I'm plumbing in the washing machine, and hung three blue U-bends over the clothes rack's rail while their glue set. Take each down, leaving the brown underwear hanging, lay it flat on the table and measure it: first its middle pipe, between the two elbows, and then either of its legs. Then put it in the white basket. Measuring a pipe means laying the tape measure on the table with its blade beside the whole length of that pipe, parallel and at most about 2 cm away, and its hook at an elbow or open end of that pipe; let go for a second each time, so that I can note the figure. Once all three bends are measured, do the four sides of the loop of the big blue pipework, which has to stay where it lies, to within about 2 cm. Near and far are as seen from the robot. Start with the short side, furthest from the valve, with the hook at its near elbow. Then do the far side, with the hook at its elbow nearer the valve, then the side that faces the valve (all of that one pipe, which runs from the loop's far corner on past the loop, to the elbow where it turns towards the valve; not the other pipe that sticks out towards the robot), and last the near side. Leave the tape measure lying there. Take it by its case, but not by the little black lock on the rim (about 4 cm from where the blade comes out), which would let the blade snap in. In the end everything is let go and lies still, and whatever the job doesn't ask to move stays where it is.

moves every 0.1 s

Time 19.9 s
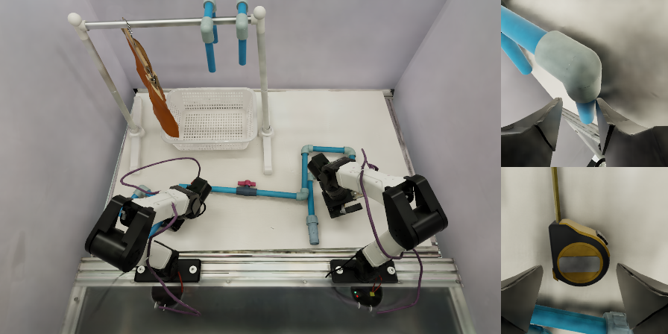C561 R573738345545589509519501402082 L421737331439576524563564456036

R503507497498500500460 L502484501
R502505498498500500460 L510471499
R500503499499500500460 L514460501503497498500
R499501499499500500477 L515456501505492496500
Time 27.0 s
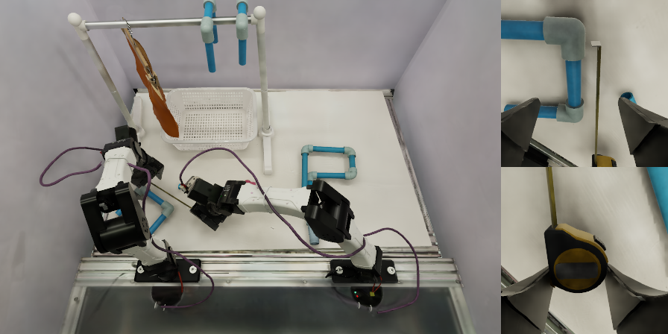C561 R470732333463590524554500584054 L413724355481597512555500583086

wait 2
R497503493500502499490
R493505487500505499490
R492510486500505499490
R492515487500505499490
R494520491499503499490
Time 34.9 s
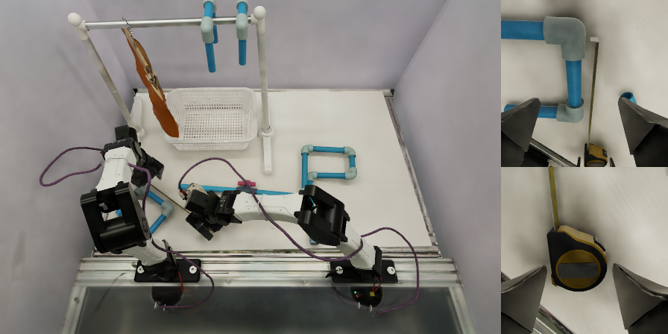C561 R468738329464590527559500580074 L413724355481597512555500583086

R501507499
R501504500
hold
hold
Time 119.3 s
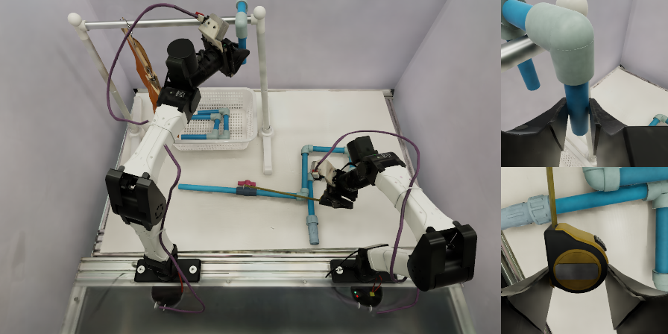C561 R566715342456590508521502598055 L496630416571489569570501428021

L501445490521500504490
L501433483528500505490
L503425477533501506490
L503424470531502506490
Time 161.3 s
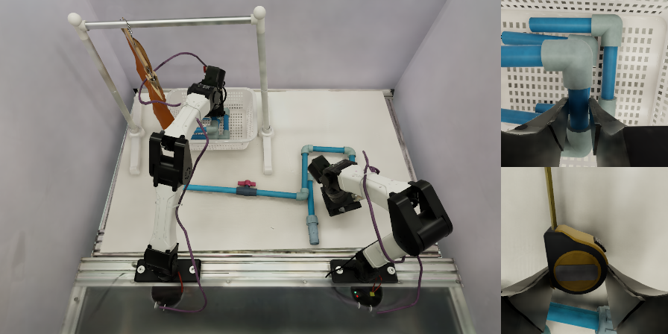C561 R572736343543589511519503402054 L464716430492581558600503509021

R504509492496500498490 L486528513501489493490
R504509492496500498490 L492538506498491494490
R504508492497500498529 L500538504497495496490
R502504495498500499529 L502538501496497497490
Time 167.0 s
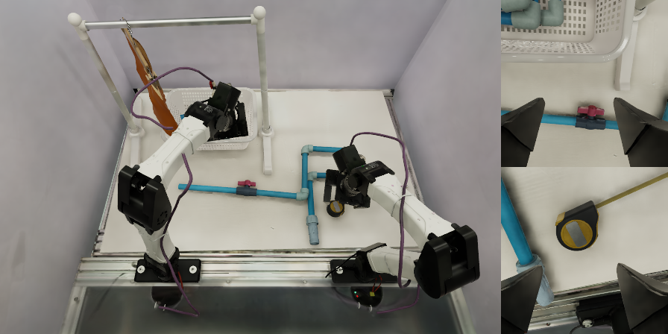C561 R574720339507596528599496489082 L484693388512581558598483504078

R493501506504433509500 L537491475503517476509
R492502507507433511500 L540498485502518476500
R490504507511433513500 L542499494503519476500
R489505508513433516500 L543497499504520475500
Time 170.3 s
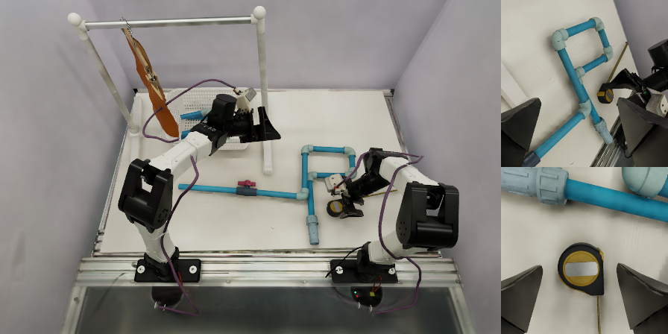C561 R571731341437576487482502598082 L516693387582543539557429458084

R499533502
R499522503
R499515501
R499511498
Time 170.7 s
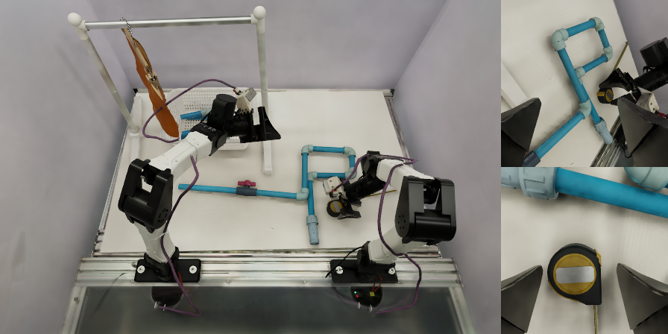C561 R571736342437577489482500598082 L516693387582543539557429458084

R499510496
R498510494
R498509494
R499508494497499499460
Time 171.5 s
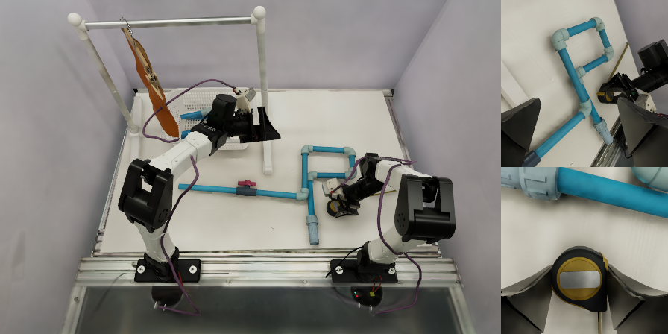C561 R571738341437576487482501598055 L516693387581543539557429458084

R501502500500500499476
R501487500
R501473500
R501456502500501499490
R501440505500502499490
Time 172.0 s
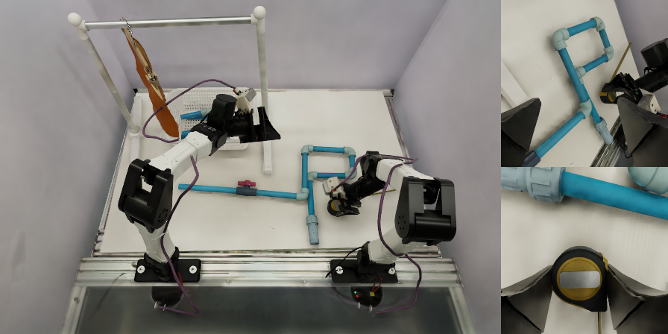C561 R571735341437576487481502598055 L516693387581543539557429458084

R503441518501509500490
R504451523498515500490
R506468535496524501490
R507477547496531501490
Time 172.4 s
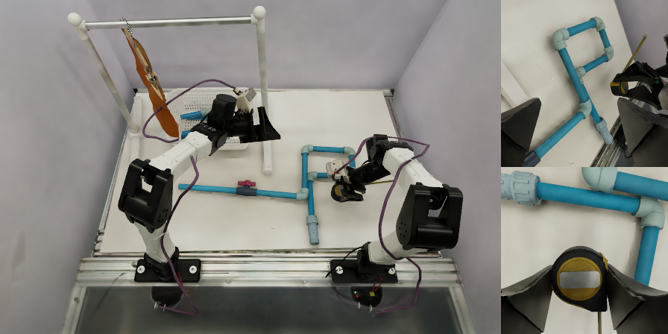C561 R572722350438578496494500600055 L516693387581543539557429458084

R509483559497536502490
R511485569500538502490
R513484576503540502490
R516484579504540502490
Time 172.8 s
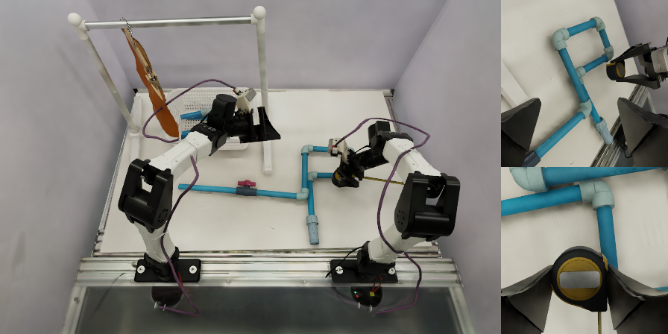C561 R574721363439579509522506597055 L516693387581543539557429458084

R520484581505541501490
R525484583505541500490
R529484584506541499490
R532484584507541499490
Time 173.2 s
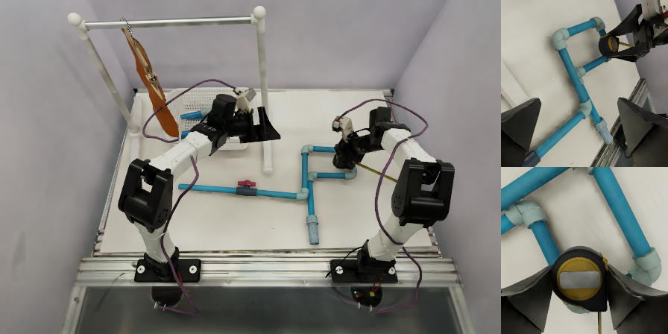C561 R579722384448580531559508581055 L516693387581543539557429458084

R535483584507541498490
R537482584508541498490
R538481585508542497490
R539480585509542497490
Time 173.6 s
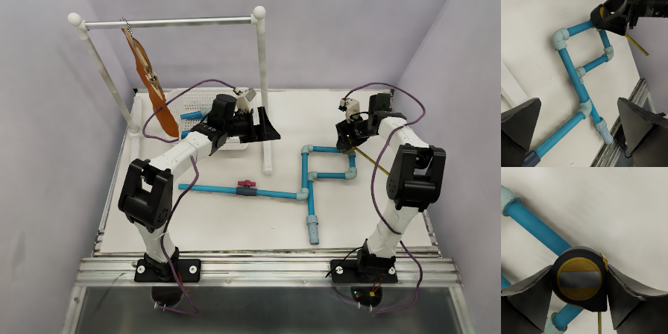C561 R586724404464582545583507555055 L516693387581543539557429458084

R540479584509542497490
R540478583509542497490
R540477581509542497490
R539477578509542497490
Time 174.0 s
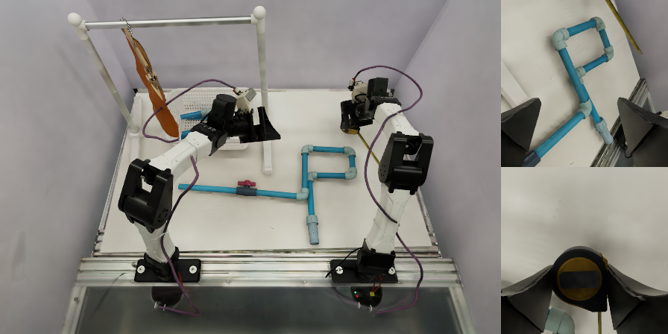C561 R596725427485581556598503521055 L516693387581543539557429458084

R535480566507538497490
R532483556505535497490
R526494537504527497490
R520504522503520497490
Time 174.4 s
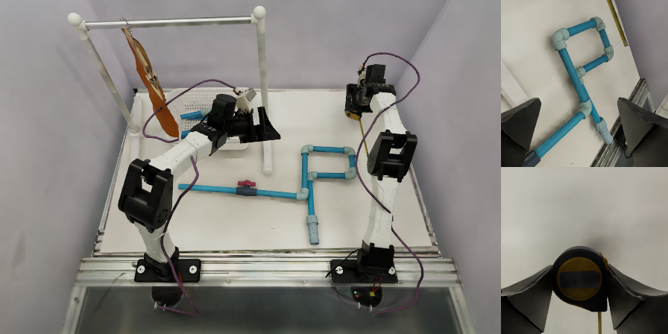C561 R604727443503580560600502493055 L516693387581543539557429458084

R513513507502512498490
R510513507504508498490
R508505510506505497490
R509492514509504497490
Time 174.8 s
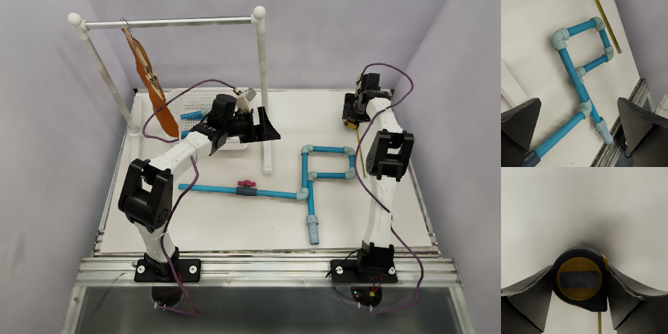C561 R604737440505584554599502487055 L516693387581543539557429458084

R509478520512503496490
R509478518511503496490
R509477516510503496490
R509477515509503496490
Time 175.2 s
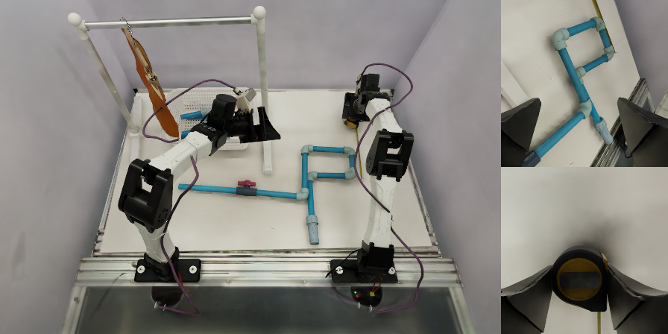C561 R605737442507582556599501486055 L516693387581543539557429458084

R508478513508503497490
R506479511507502498490
R504481508506501499490
R502483506505500499490
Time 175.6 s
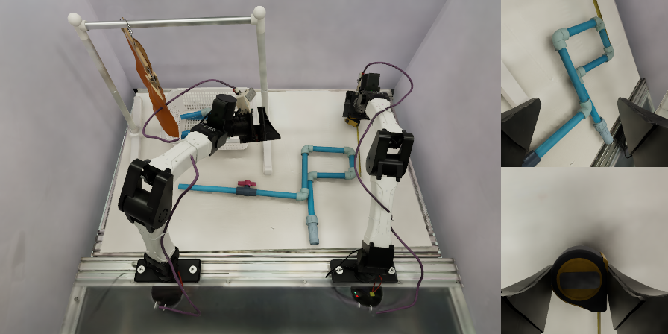C561 R606736444510580559599500484055 L516693387581543539557429458084

R500484505504500499490
R499486502
R500489501
R500492500
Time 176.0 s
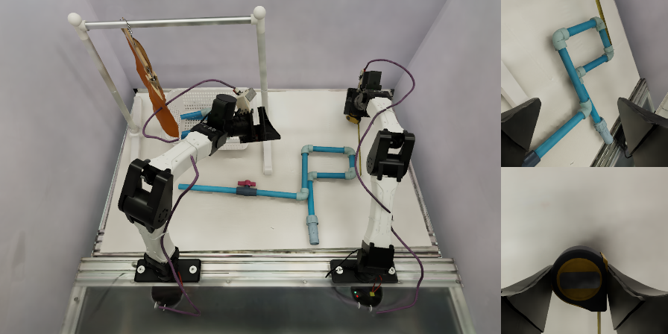C561 R606732445510578562599500484055 L516693387581543539557429458084

hold
R499503499
R500506498
R500506498
R500506498
R499506498
R499506498
R500505498
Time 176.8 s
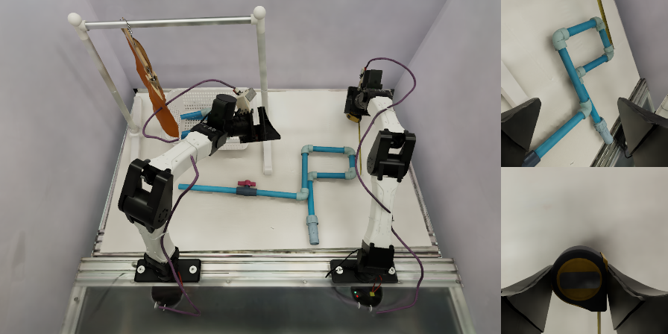C561 R606731445511578562599500484055 L516693387581543539557429458084

R500505499
R500504499
R499503500
R497508500
R494512500499499501490
R492517501
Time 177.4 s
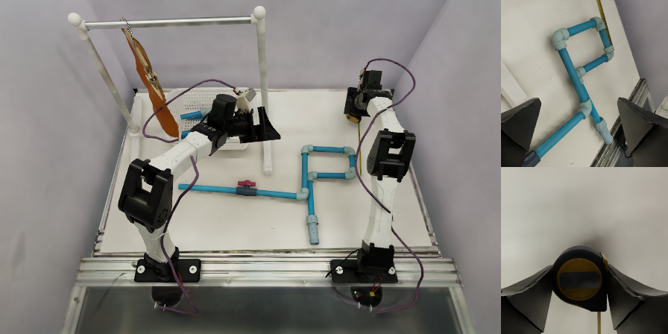C561 R606732445510578562599500484055 L516693387581543539557429458084

R491520501
R490518502
R490518503
R492514503
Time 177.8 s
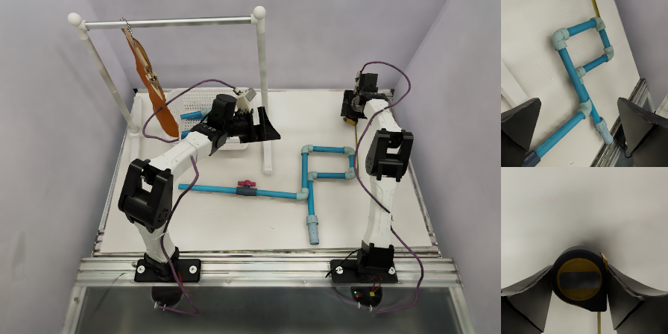C561 R604735445509578562599500485055 L516693387581543539557429458084

R495511503
R498511502
R500512500
R500512500
R500512500
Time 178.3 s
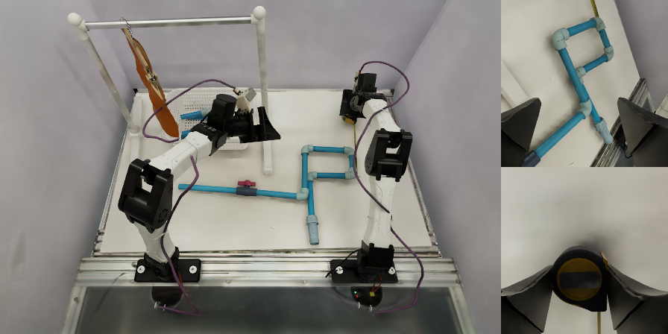C561 R603735445509577563599500485055 L516693387581543539557429458084

R500512500
R500512499
R500511499
R500507499
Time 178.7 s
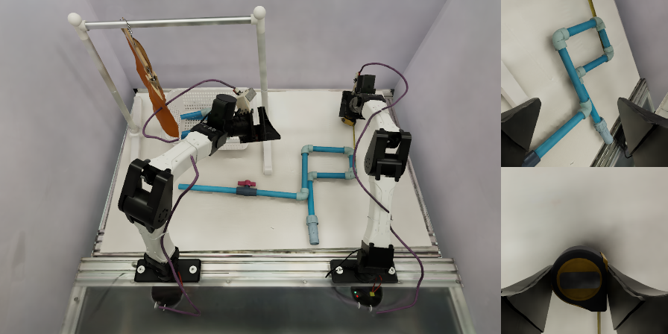C561 R603737445509578562599500485055 L516693387581543539557429458084

R500502499
hold
hold
R500499500500500500528
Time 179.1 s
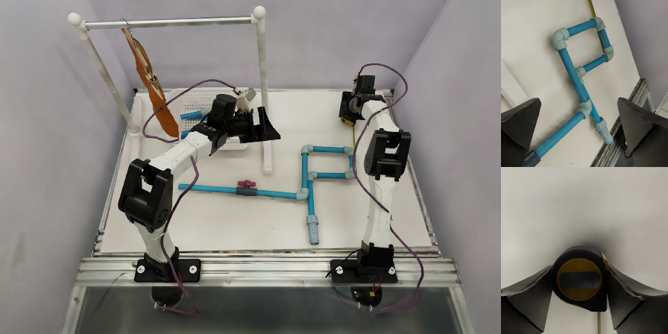C561 R603738445509578562599500485055 L516693387581543539557429458084

R500500500500500500528
R500499500500500500526
hold
hold
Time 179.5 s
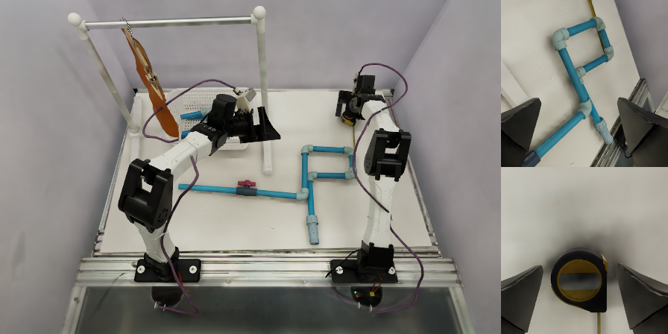C561 R603737446509578562599500485082 L516693387581543539557429458084

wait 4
R500504498
R500507498
R500507498
R500506498
R500504500
R500503500
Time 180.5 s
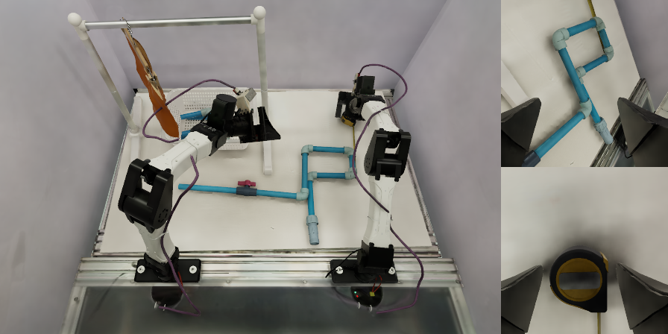C561 R603738445509578562599500485082 L516693387581543539557429458084

R500503500
R500503500
R500503500
hold
hold
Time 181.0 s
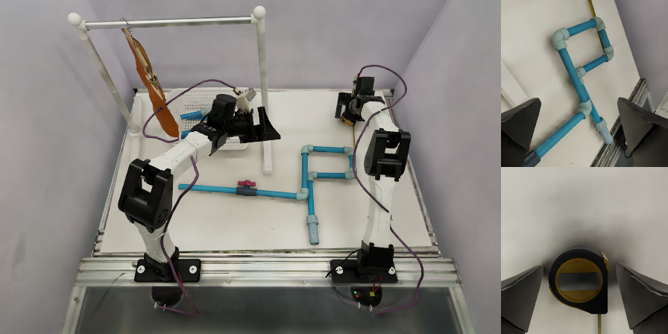C561 R603739445509578561599500485082 L516693387581543539557429458084

hold
hold
hold
hold
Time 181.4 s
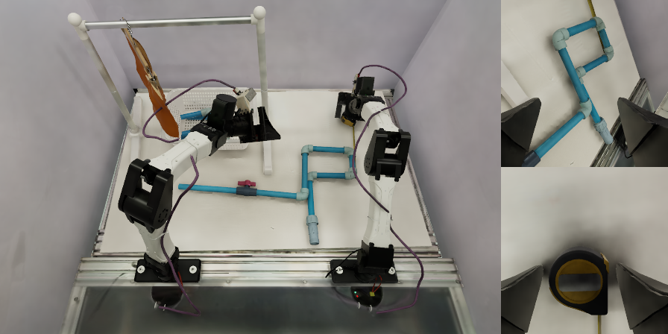C561 R603739445509578562599500485082 L516693387581543539557429458084

R500500500500500500460
R500500500500500500460
R500500500500500500460
R500500500500500500477
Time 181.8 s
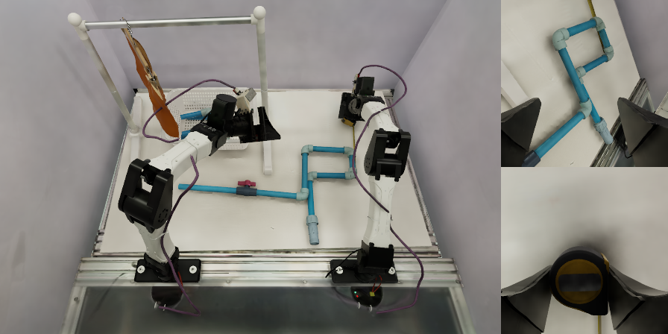C561 R603739445509578562599500485055 L516693387581543539557429458084

R500500500500500500476
R500500500500500500476
R505494499
R510488498
R510471499
R507454499
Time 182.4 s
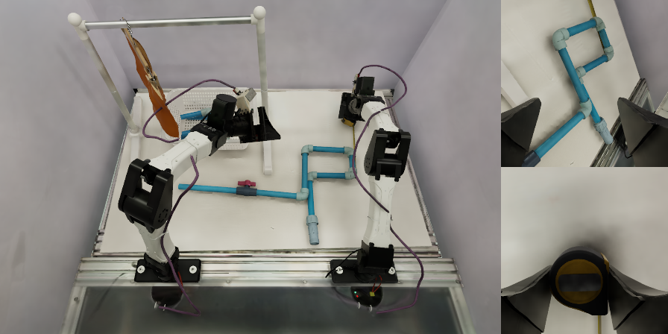C561 R603738445509579561599500485055 L516693387581543539557429458084

R510441495500504500490
R514434494502509500490
R519450482500519500490
R523460472499527500490
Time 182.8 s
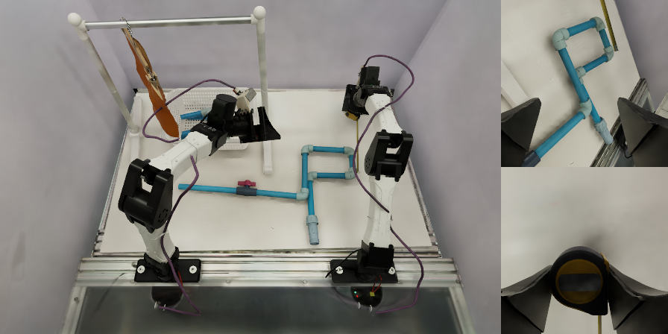C561 R604729443514580559597500477055 L516693387581543539557429458084

R527462468501534499490
R529460468503537498490
R530459470506539498490
R529463471506540497490
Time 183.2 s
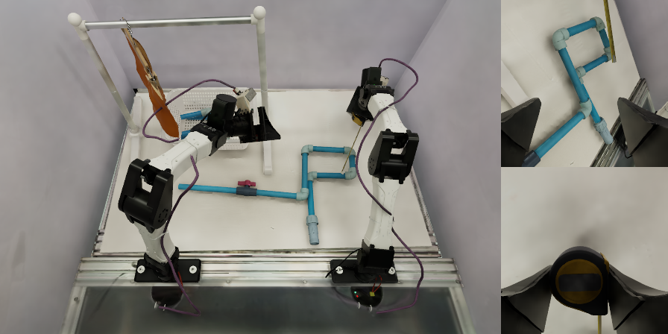C561 R609726436529581551588498452055 L516693387581543539557429458084

R529469468505540497490
R529472467504541497490
R529475465503541497490
R529476463503541497490
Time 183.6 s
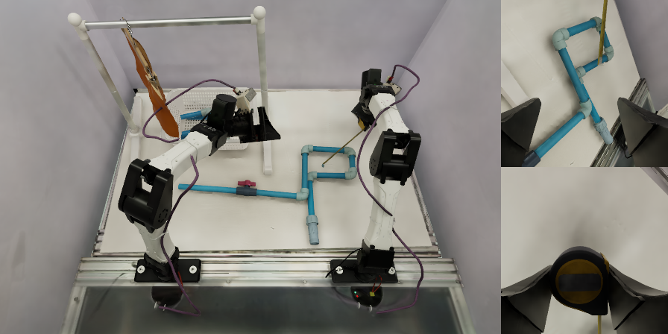C561 R615725427548580535562497422055 L516693387581543539557429458084

R530476462503541497490
R531475463504541496490
R532476464503541495490
R532481463502541495490
